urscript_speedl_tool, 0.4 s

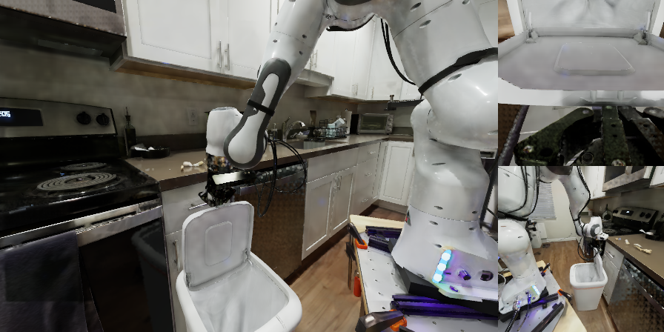R -111 305 643, -11 98 16, -83 0 -56, 0. Camera 194, 0 22 98, 100 0 0

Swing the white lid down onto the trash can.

speedl(in_tool([0.197, 0.000, 0.068, -0.01, 0.35, 0.01]), a=5)
rq_move(255)
